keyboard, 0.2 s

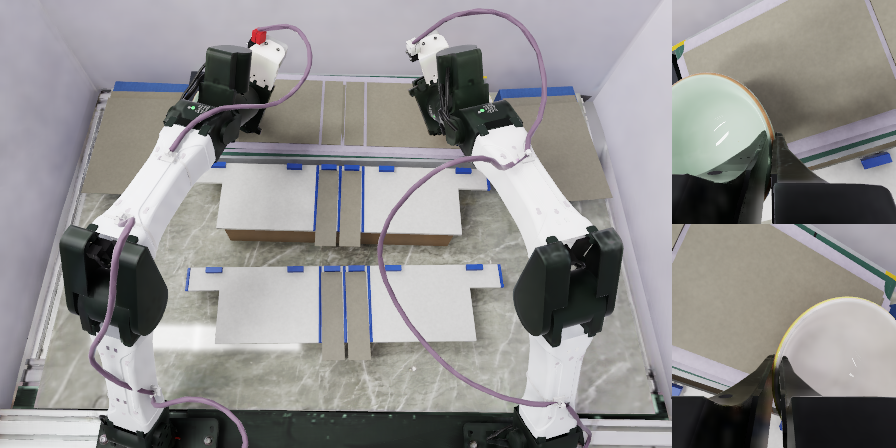R 180 734 555, -13 65 75, 89 -24 37, 7. L -155 726 555, 14 64 76, 90 24 -37, 7. Camera 914, 0 91 41, 100 0 0

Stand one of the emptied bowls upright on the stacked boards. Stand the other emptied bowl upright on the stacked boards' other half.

R> a11 f17 w16 q1 x7 L> d20 f16 w23 e2 x7
